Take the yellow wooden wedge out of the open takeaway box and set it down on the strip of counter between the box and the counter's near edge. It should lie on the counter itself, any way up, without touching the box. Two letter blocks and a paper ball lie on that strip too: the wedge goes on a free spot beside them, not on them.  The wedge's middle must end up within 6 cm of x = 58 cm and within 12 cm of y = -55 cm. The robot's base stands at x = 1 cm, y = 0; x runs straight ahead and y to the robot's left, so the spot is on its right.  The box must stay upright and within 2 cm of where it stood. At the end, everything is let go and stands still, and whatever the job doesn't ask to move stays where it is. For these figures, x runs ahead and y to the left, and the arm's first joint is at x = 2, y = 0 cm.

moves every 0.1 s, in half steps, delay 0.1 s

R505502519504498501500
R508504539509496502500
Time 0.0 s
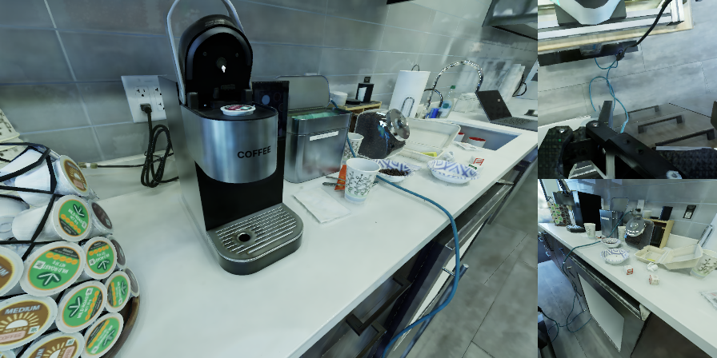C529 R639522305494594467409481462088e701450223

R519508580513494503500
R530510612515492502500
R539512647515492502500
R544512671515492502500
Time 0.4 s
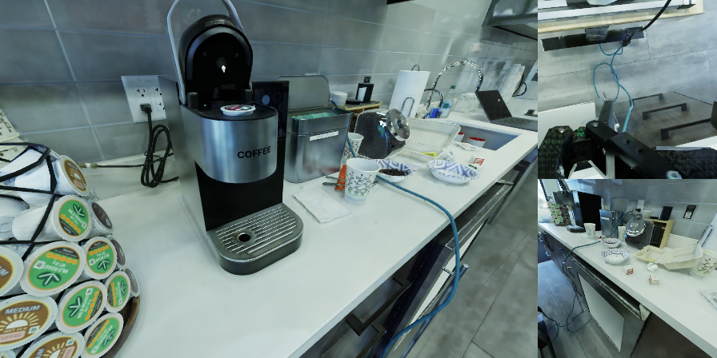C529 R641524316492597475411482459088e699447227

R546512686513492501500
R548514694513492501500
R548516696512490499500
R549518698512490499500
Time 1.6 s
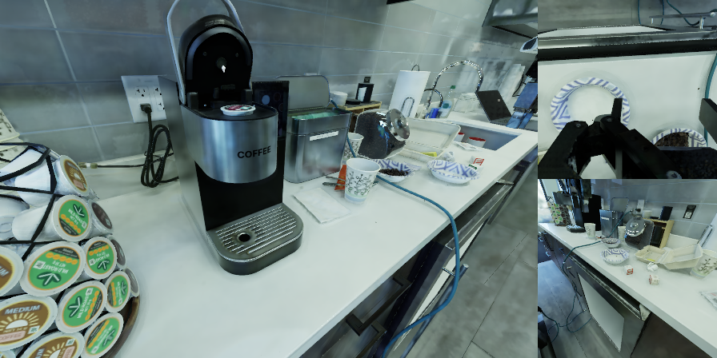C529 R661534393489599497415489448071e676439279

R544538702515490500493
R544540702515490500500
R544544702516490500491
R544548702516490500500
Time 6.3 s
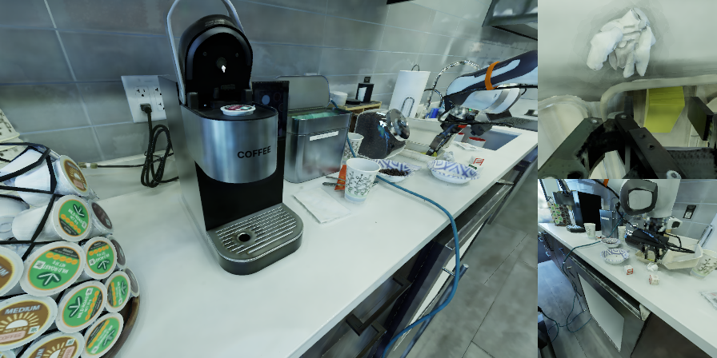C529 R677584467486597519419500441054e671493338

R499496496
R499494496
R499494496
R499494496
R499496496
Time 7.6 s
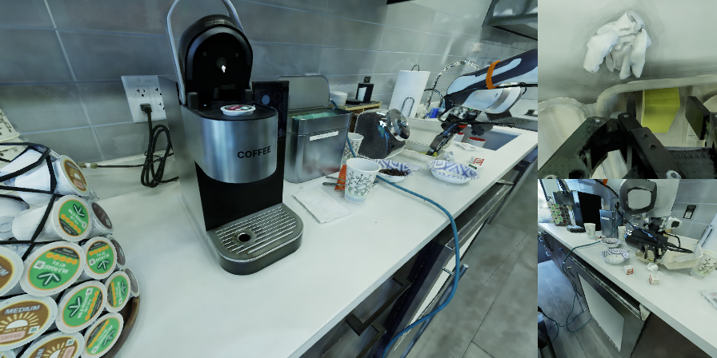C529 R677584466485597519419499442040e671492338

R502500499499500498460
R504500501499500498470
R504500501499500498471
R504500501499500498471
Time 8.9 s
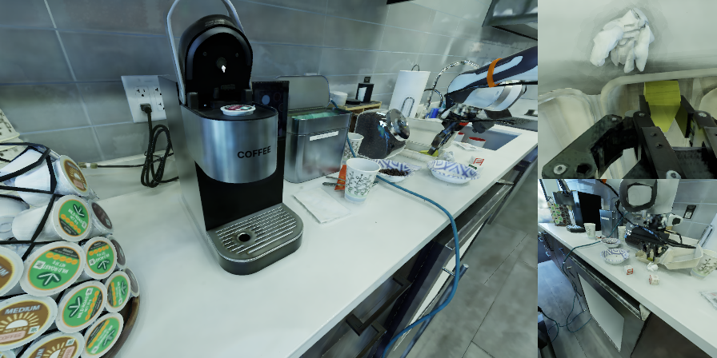C529 R678579467487597520419501442029e671489337

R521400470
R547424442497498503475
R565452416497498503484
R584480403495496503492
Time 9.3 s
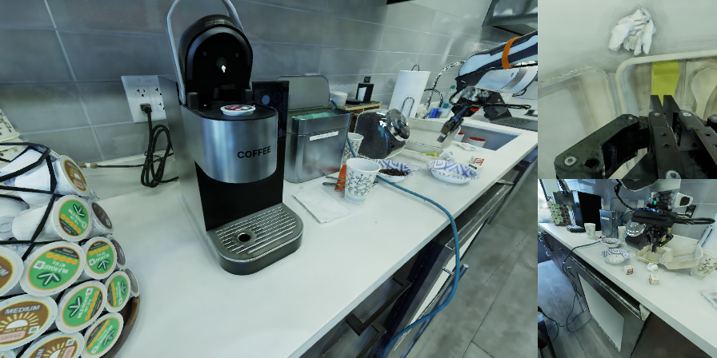C529 R684566464488597521418502443001e672482334

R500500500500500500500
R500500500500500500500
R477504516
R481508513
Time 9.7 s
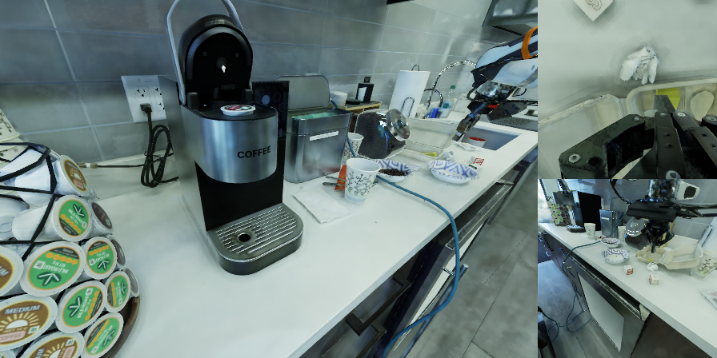C529 R688564459488597519417501444000e673476331

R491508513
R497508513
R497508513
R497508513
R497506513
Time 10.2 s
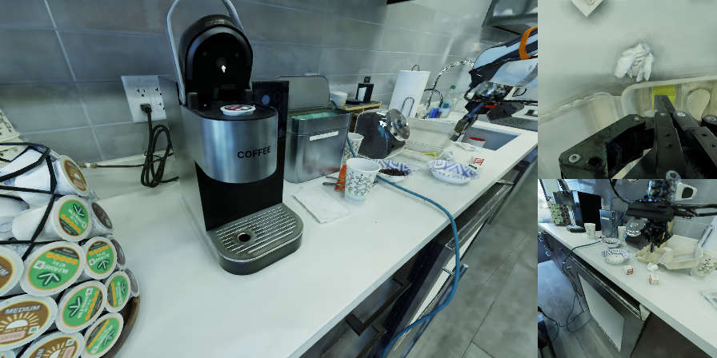C529 R687564459488598519417501444000e672476331

R497504513
R499502513
R500500508
R503500505
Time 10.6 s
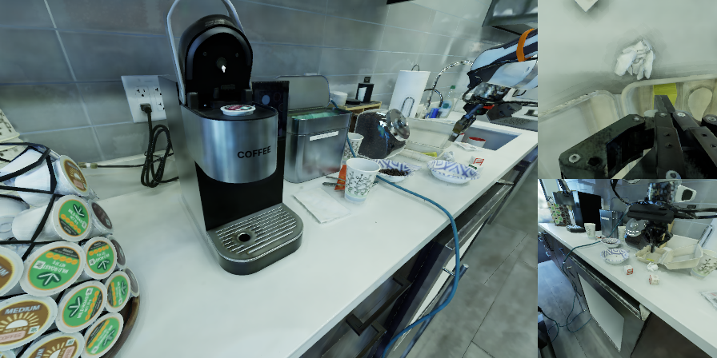C529 R687565460488597520417501444000e672477332

hold
hold
hold
hold
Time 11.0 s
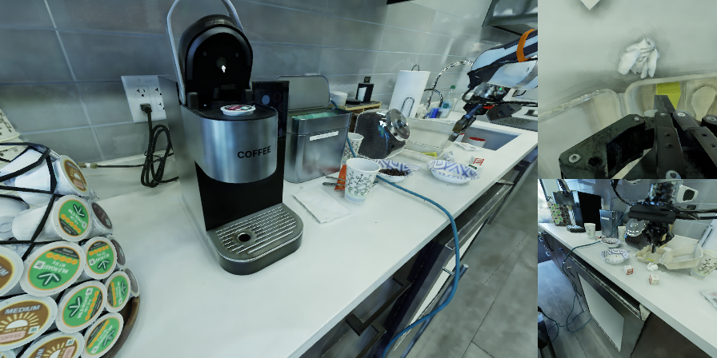C529 R687565461488597520417501444000e673478332

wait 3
R483498507500498500540
R466498513501494502540
R448498524501492502540
R438500531499490502540
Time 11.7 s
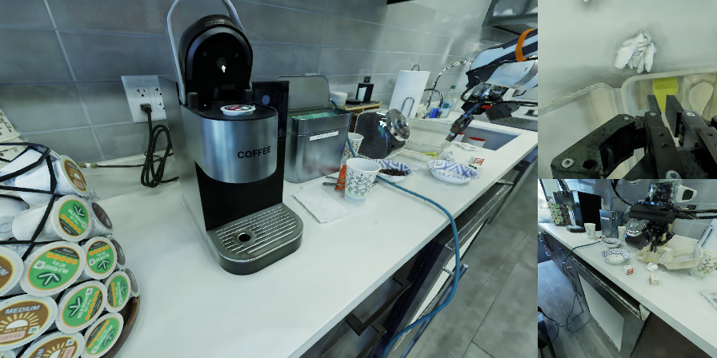C529 R684564462487597521418501442024e672479332

R441502528498490501531
R449504526498490501521
R467504517498494501512
R482502509
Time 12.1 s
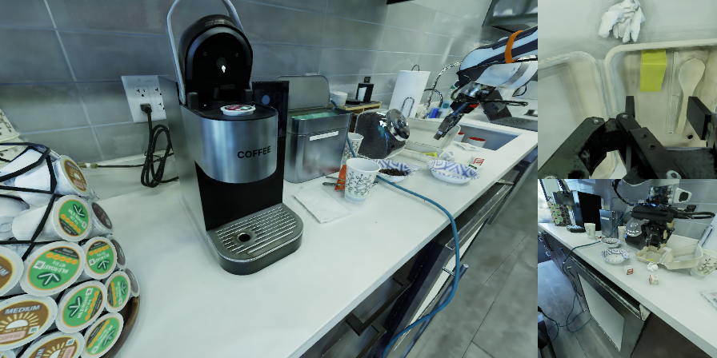C529 R676565466485597521421501439054e672483334

R492502502
R497500497
R498500494
R498498494
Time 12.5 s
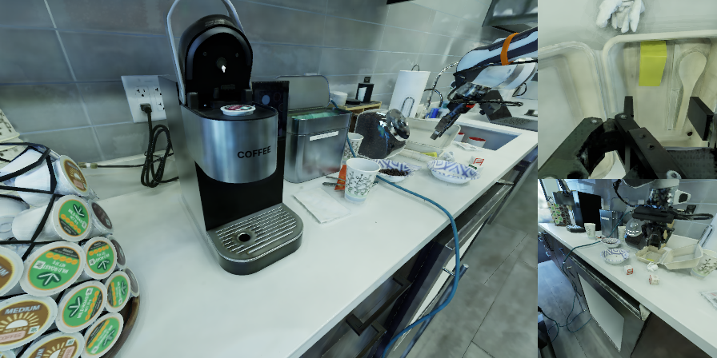C529 R675565467485597521421501438054e671484335

R499498496
hold
hold
R504502499
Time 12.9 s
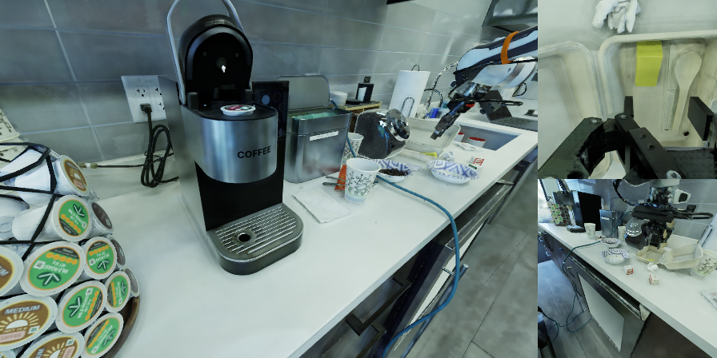C529 R675564467485597520422500438054e671485335

hold
hold
hold
hold
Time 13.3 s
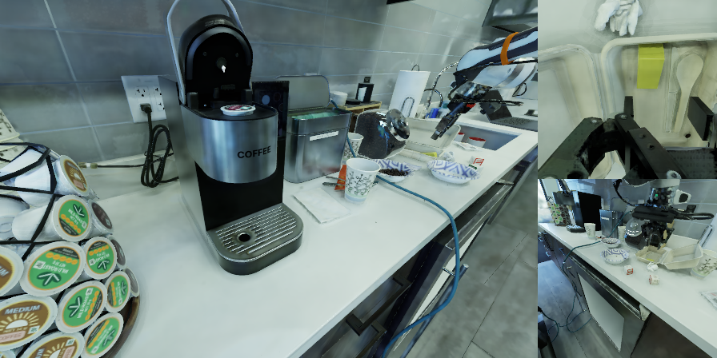C529 R675565467485597519421500438054e672485336

hold
R503516497
R511534495498498501500
R511560495
R511580495
R506582500
R503578503
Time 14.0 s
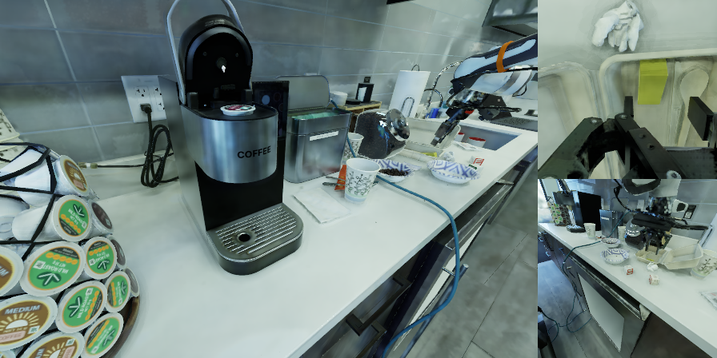C529 R677574465486598517421499439054e672488337

R499562504505496503500
R495546505505496503500
R493528506505496505500
R493518506505496505500
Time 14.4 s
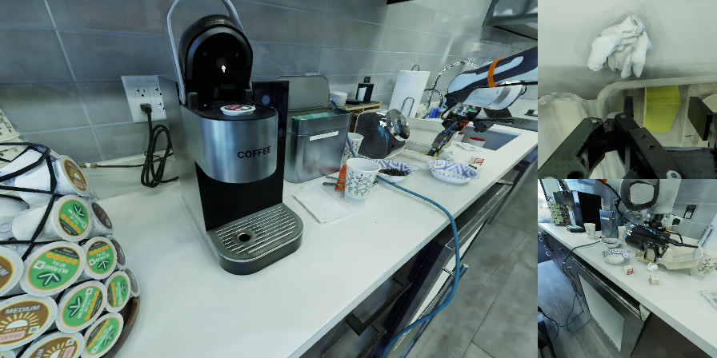C529 R678583465487598516421499439054e672492338

R493508506507496504500
R494504508507496504500
R493502506507496504500
R493502504505496505500
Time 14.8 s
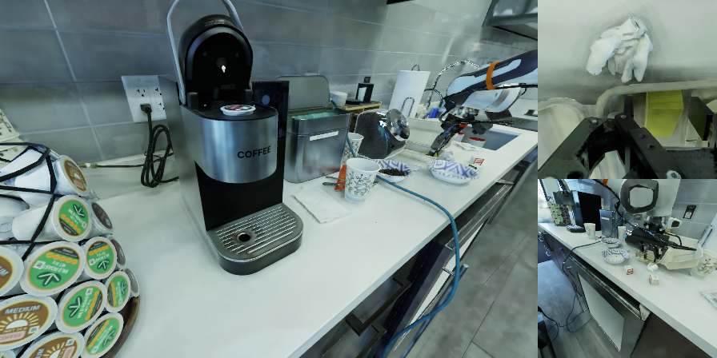C529 R678584465488598516420500439054e671493338

R493502504505496505500
R493502504505496505500
R494504502503496505500
R498504499
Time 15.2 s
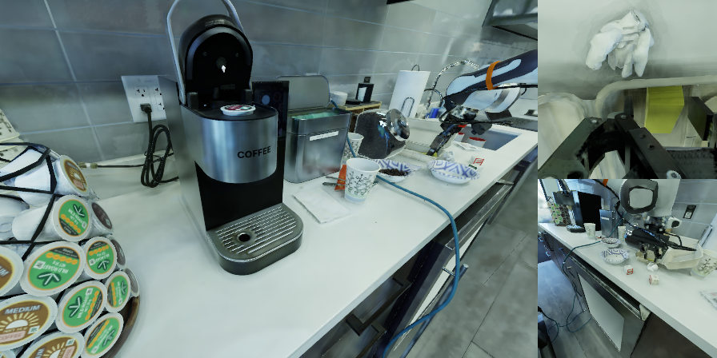C529 R677584466486597518421500438054e672493338

R499502496
hold
R499496496
R497494497
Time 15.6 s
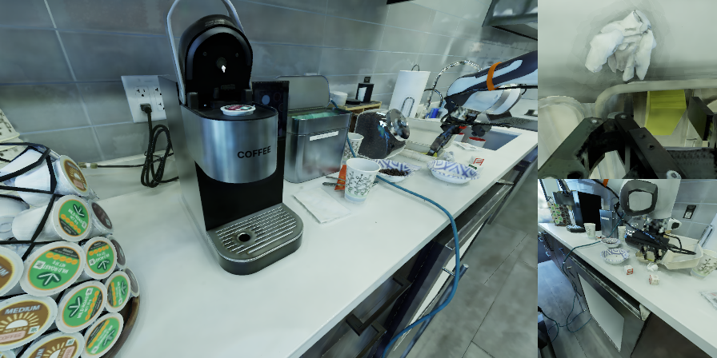C529 R677585466485597518422499438054e672493338

R499494496
R499494496
R499496496
R499496496
hold
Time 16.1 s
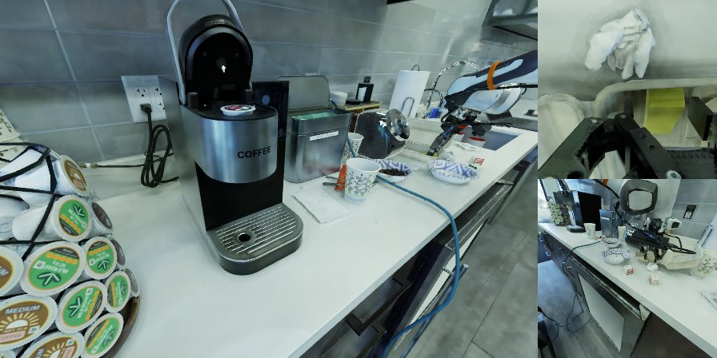C529 R677584466485597518422499438054e672492338

hold
hold
hold
hold
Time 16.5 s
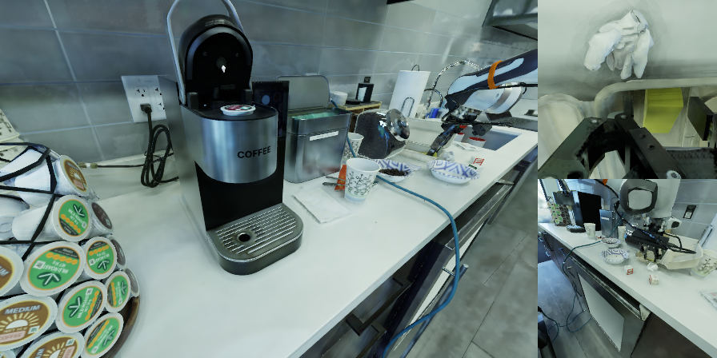C529 R677584466484597518422499438054e672492338

R500502500499500498460
R500500500499500498460
R500500500499500498460
R502500499499500498460
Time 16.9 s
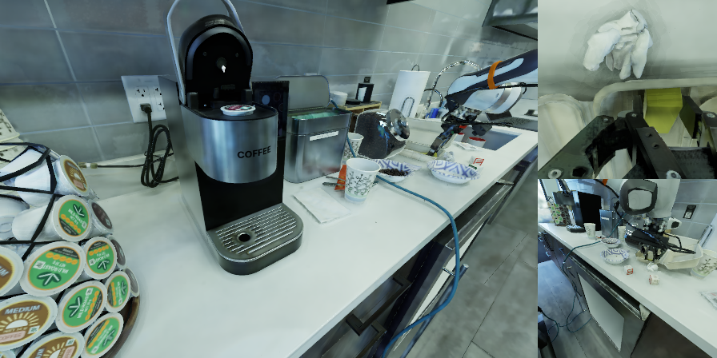C529 R677584466484597518422499438030e672492338

R502500499499500498470
R504502499499500498471
R504502499499500498471
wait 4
R504490499
R504478499
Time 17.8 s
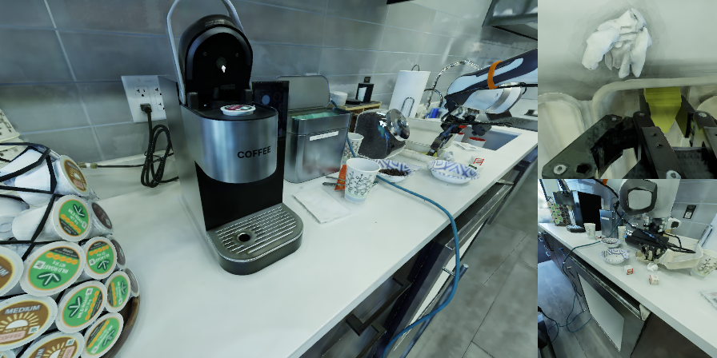C529 R677584466485597518422499438029e672491338

R502450499
R499424498
R508406485
R521396472
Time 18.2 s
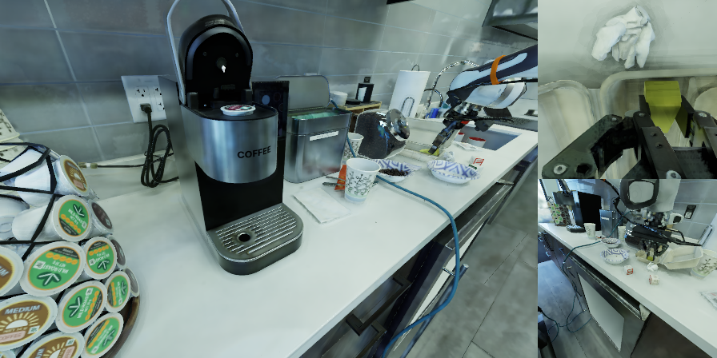C529 R678576466486597519422501437029e672488336

R546420446
R566448422
R584474411
R597490412499502504490
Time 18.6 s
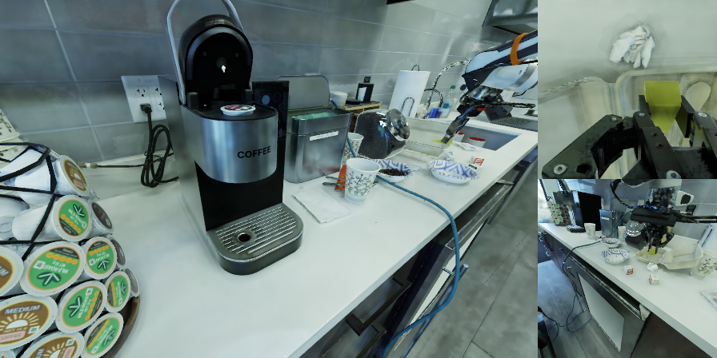C529 R685566461487597518422501438029e674479333

R606496430
R610498446
R610498471503502503490
R612498493505502505490
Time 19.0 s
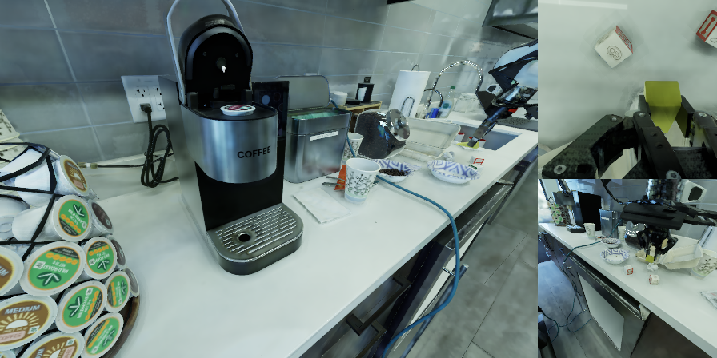C529 R705566449487598516421500439029e679471328

R610498516505502505490
R610500533505500505490
R609506552503500505490
R607512569503500505490
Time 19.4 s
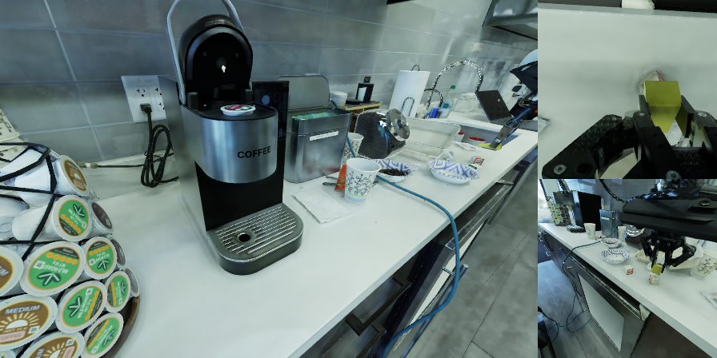C529 R724565447488598517419501441029e687474328

R589542571503500505490
R571570570506498507490
R539588560506498507490
R515594550506496507490
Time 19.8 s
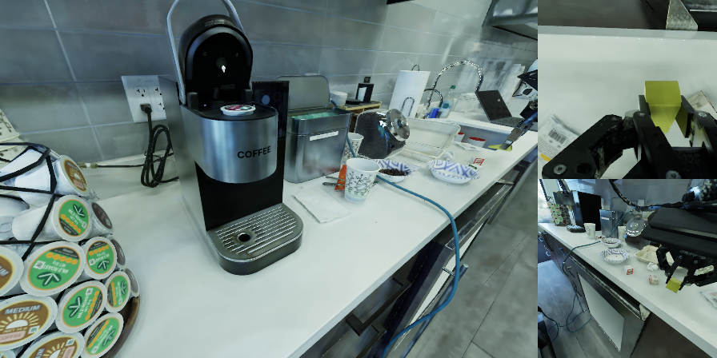C529 R737572452489598517418500442029e694485333

R499576542506496507490
R494556539508498506490
R496534538510498506490
R499520535510500506490
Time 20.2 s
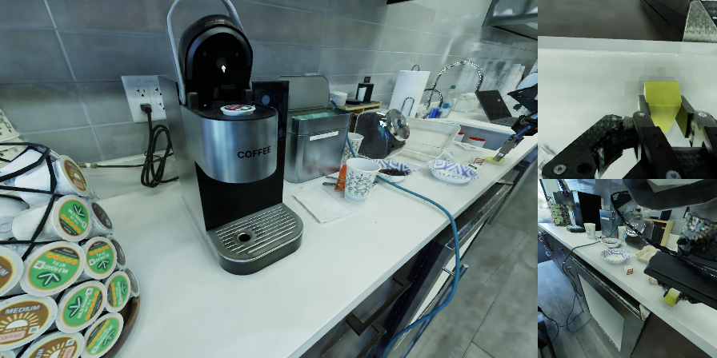C529 R737583453488598515419499441029e696493336

R502510532510500506490
R502504531510500506490
R501504529510500506490
R501504529510500506490
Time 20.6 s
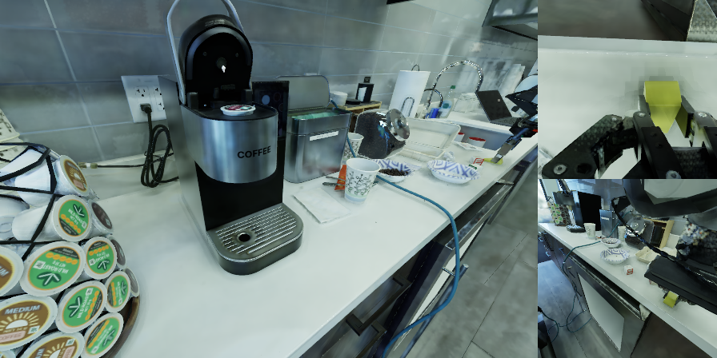C529 R737584453488598515419499441029e696495336

R500504529510500506490
R500506529510500506490
R502504524507498504490
R503502520505498503490
R502502514
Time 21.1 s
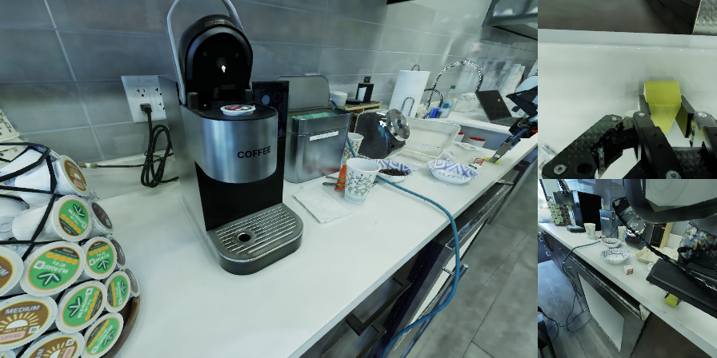C529 R737584456486597518419499441029e697497336

R498502507
R496502501
R495502497
R494502493
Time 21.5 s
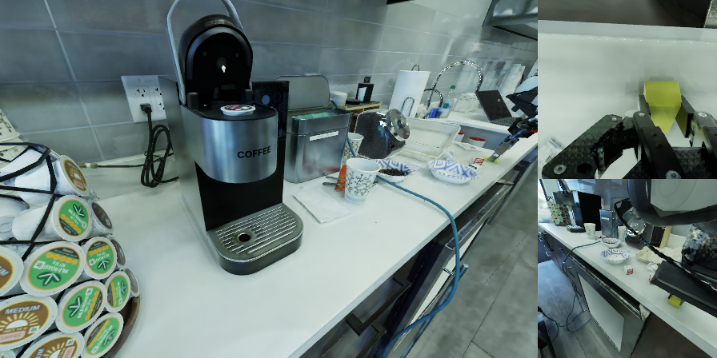C529 R737584458486597520419500441029e698499337

R496502493
R496502493
R496502493
R498502492
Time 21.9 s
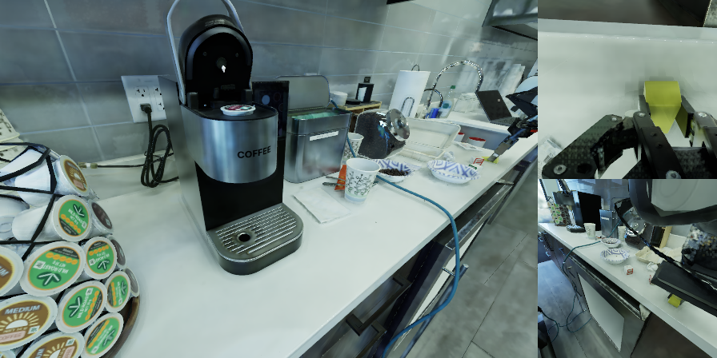C529 R737584458485597519419500441029e698499337

R498502494
R498502494
R498502494
R498500494500502500519
R498500494500502500519
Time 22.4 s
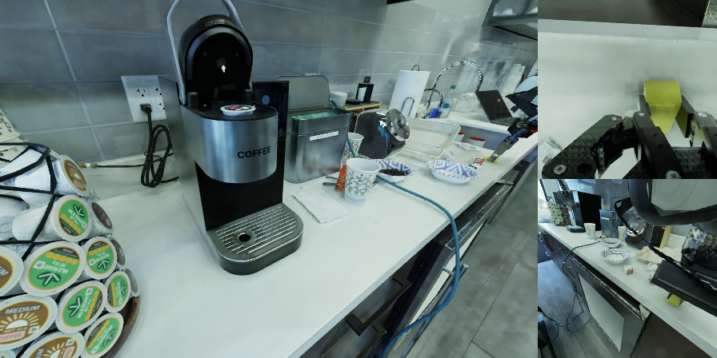C529 R737584458485597519419500441029e698499337

R498500494500502500519
R499494498499500498511
R501472504
R501454504
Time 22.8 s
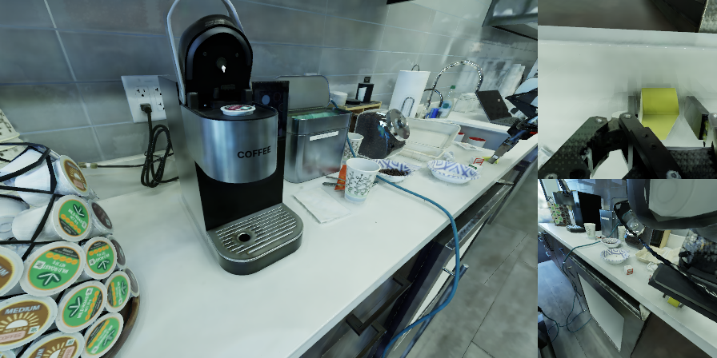C529 R737586456485597518419498441048e698499337

R502434501
R504418499
R507410496
R511408493
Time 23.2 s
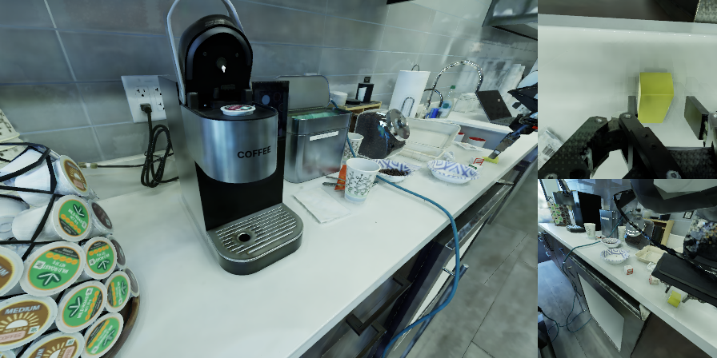C529 R736578457484597519420499440048e698496336

R515408488
R519406485
R517430487
R516452490
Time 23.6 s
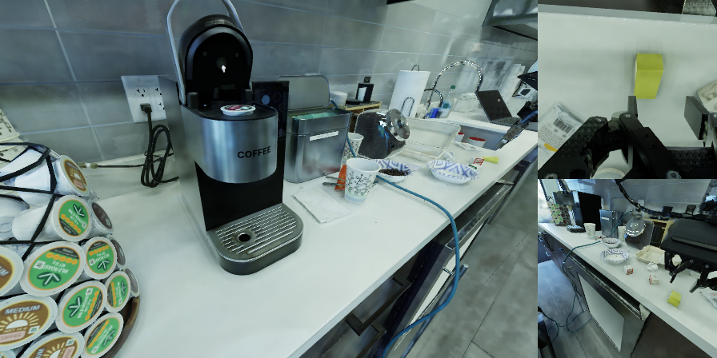C529 R736566456484597519421499439048e698491335

R514474492499506496500
R512488493497506497500
R512492493497506497500
R513488494499504496500
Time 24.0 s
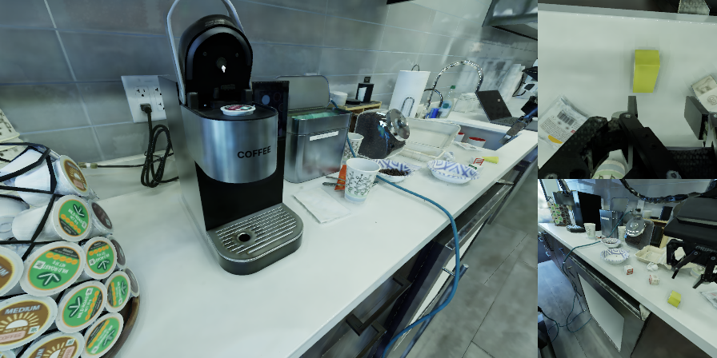C529 R737565456484597519420499440048e698490334

R510488497
R508488498
R504492499
hold
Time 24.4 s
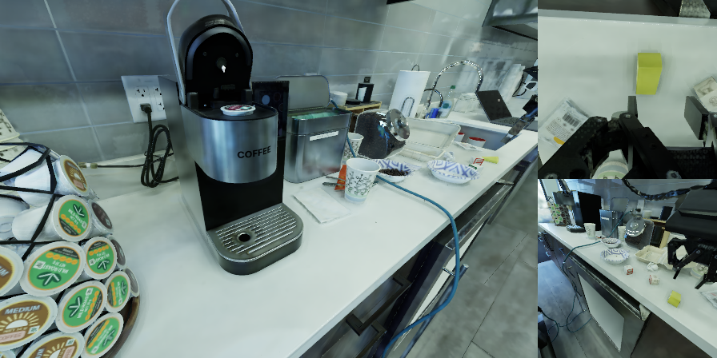C529 R738563456486597519419500441048e698489334

hold
hold
hold
hold
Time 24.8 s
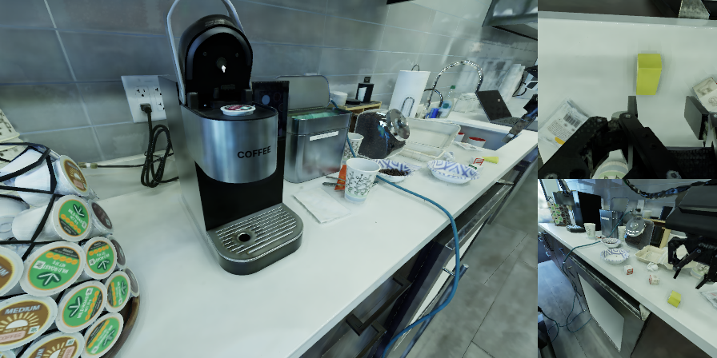C529 R738563455486597519419500441048e698489334

hold
hold
hold
hold
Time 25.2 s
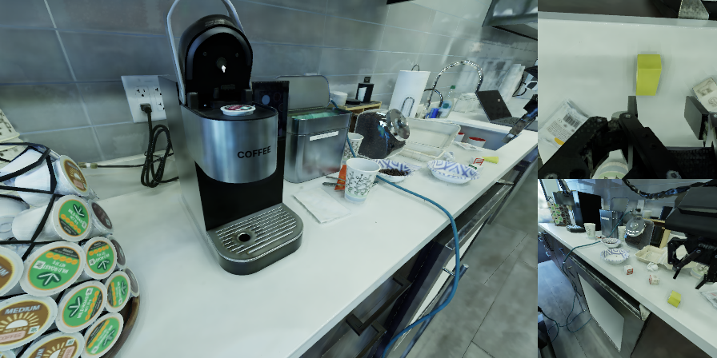C529 R738563455486597519419500441048e698489334

hold
hold
hold
hold
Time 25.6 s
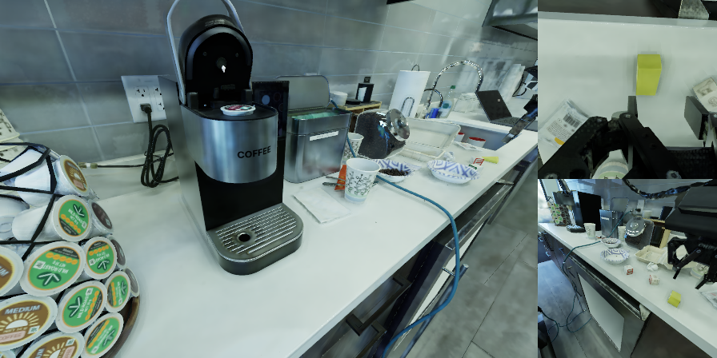C529 R738563455486597519419500441048e698489334

hold
hold
hold
hold
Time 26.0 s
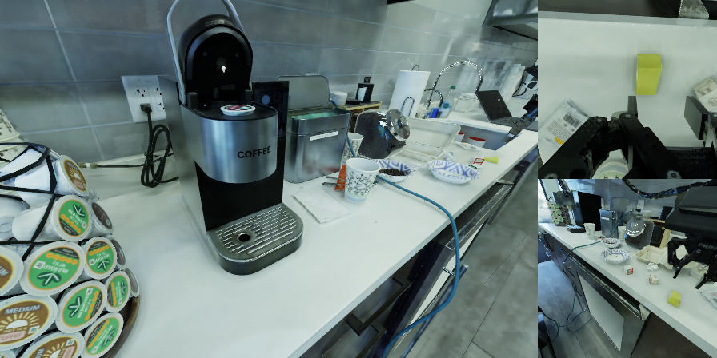C529 R738563455486597519419500441048e698489334

done
